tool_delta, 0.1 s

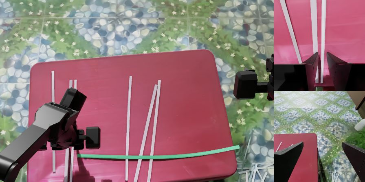R 309 678 327, -3 64 77, 100 0 4, 86. L -198 940 204, -1 100 -4, 100 2 3, 18. Camera 957, 0 93 38, 100 0 0

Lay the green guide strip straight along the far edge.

R500500500500500500498 L500500500500500500501
